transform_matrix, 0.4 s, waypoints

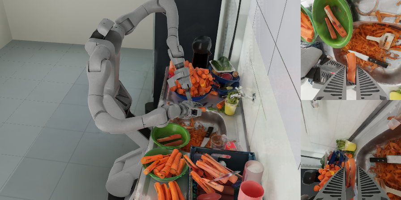R 293 -51 256, 47 76 -44, 1 -51 -86, 33. L 247 -45 263, 39 -44 -81, 1 88 -47, 26. Base. Camera 288 -1573 1344, -16 81 -56, 98 19 0
right matrix: 0.882 0.007 0.470 0.293 -0.403 -0.505 0.763 -0.051 0.243 -0.863 -0.443 0.256; gripper: 0.033
left matrix: -0.920 0.007 0.391 0.247 -0.178 0.882 -0.437 -0.045 -0.348 -0.472 -0.810 0.263; gripper: 0.026
base: 0.000 0.000 0.000

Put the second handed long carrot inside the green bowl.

right matrix: 0.881 0.010 0.473 0.293 -0.404 -0.506 0.762 -0.052 0.247 -0.863 -0.441 0.256; gripper: 0.000
left matrix: -0.918 0.009 0.396 0.247 -0.181 0.879 -0.441 -0.045 -0.352 -0.477 -0.806 0.269; gripper: 0.045
